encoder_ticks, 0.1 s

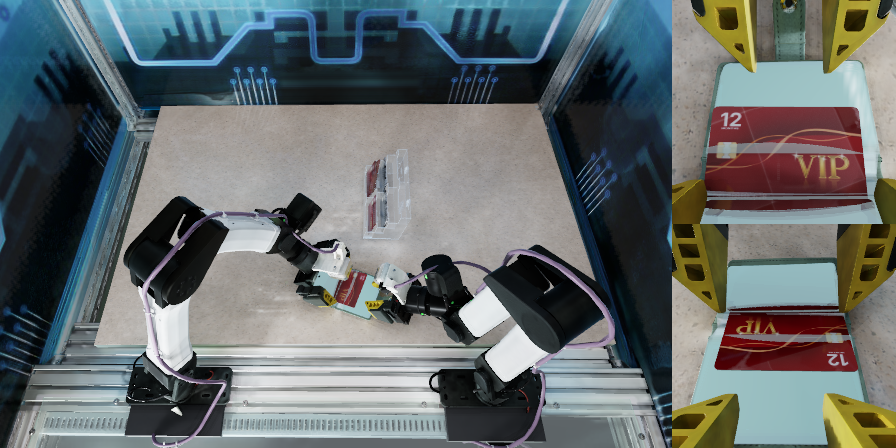R joints 31 91 6 49 -31 -22, 191 -83 23, 31 81 -50, 94 -35 2, 41. L joints -37 111 56 -17 43 65, 221 -6 21, -24 -67 -70, -94 34 0, 85. Camera -169 -12 933, 51 1 -86, 1 -100 -1
2404,3082,2111,2610,1690,1792,41,1627,3308,2687,1852,2542,2787,85

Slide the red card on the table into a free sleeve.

2408,3070,2115,2577,1697,1793,42,1627,3308,2687,1852,2542,2787,79
